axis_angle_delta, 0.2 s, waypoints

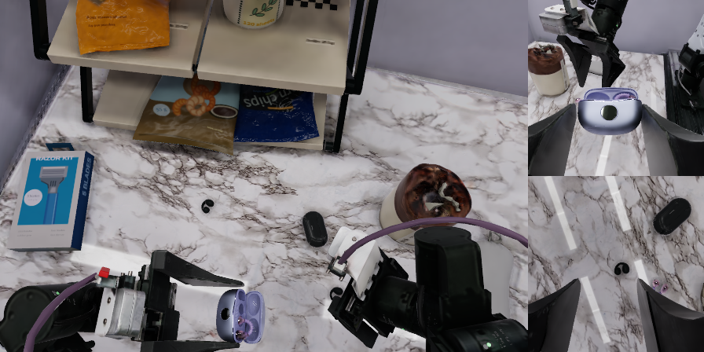R 275 -101 132, 20 68 -70, 96 -27 0, 58. L 194 47 231, 21 -96 17, -98 -21 2, 63. Camera 156 -5 777, 38 10 -92, 25 -97 0

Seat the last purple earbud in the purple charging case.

right position: 4.3 -4.3 -3.9; rotation: 0.37 -0.16 -0.92 14.9; gripper: 5.8
left position: 0.0 0.0 -0.2; rotation: 0.10 -0.66 0.74 0.4; gripper: 2.2
